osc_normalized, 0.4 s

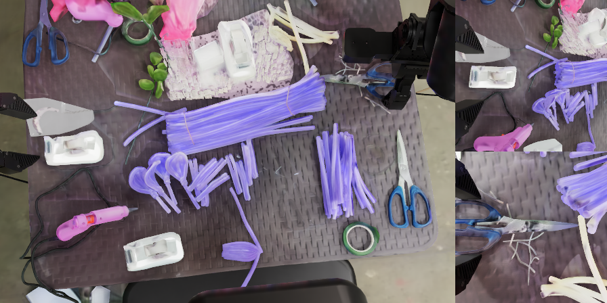R 454 -311 10, -1 0 -100, 99 -15 0, 76. L 383 321 135, 1 -42 -91, -100 -2 0, 65. Camera 155 23 1055, 18 -2 -98, -10 -99 0

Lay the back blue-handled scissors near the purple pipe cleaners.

[-0.055, -0.160, 0.215, 0.000, 0.000, 0.000, 0.34, 0.000, 0.000, 0.000, 0.000, 0.000, 0.000, -0.22]
